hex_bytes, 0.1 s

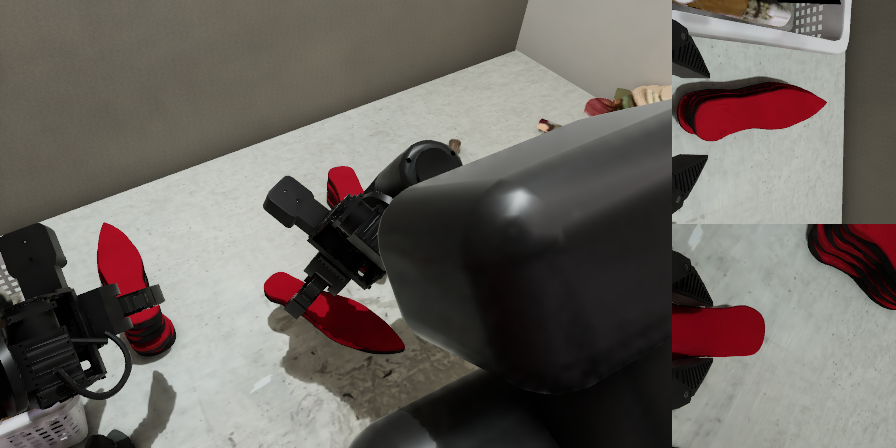R -51 683 484, -37 90 23, 51 -1 86, 49. L -296 610 409, -14 78 61, 92 -13 37, 72. Camera 766, 0 73 68, 100 0 0

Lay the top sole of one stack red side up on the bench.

7CF75781B8357EF79FF1084280B86C8537987FF60A
